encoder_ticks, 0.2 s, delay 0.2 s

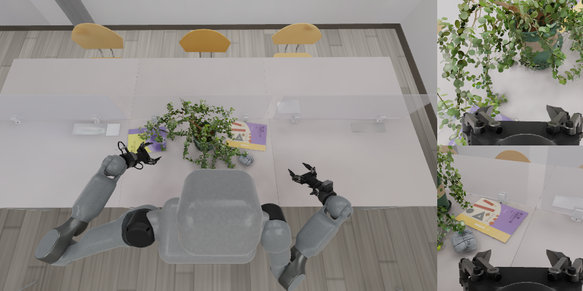R joints 83 -74 -86 115 3 -29 -80, 286 -454 218, 73 32 -60, 38 -93 -2, 89. L joints 107 -20 -57 -118 -23 21 35, 392 313 200, 53 -43 -73, -81 -53 -27, 89. Camera 12 -38 1338, 33 0 -94, -1 -100 0
2987,1208,1074,3359,2085,1716,1138,89,3265,1817,1396,711,1786,2285,2446,89

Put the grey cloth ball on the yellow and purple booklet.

2987,1208,1074,3359,2085,1716,1138,89,3282,2273,1519,928,1638,2108,2464,89
